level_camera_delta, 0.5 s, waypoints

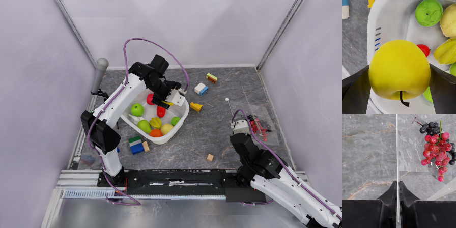R 308 730 281, 16 55 82, 92 -38 8, 2. L -33 638 452, 49 87 6, -49 33 -81, 73. Camera 853, -3 87 50, 100 3 0

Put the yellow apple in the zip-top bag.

R500500500500500500498 L590469484472489474460
